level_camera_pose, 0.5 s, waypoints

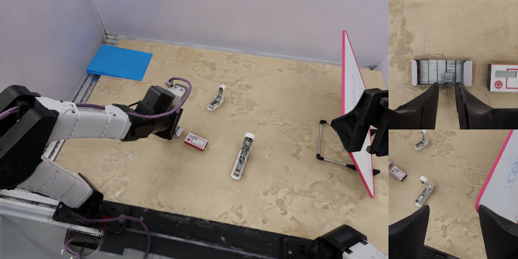R 281 352 250, -14 43 89, 99 0 16, 62. L -76 673 441, 30 73 61, 89 1 -45, 21. Camera 711, 0 84 54, 100 0 0
R570588313486543589599500516062 L481668360530573561589501455021

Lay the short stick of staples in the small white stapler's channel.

L483670363531572562589501454021
